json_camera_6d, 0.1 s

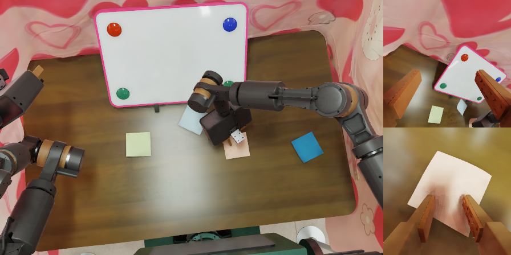R 130 36 1119, 28 55 78, -82 57 -11, 26. L -351 -109 791, 11 -63 77, 82 -38 -43, 53. Camera 1132, 0 -17 -98
{"right": {"position": [0.130, 0.036, 1.119], "rotation": [0.504, 0.609, -0.612, -0.816, 0.568, -0.106], "gripper": 0.026}, "left": {"position": [-0.351, -0.109, 0.791], "rotation": [-0.566, -0.678, -0.468, 0.816, -0.385, -0.430], "gripper": 0.053}}

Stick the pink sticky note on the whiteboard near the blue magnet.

{"right": {"position": [0.131, 0.036, 1.121], "rotation": [0.503, 0.611, -0.611, -0.816, 0.569, -0.103], "gripper": 0.026}, "left": {"position": [-0.351, -0.109, 0.791], "rotation": [-0.566, -0.678, -0.468, 0.817, -0.385, -0.430], "gripper": 0.052}}
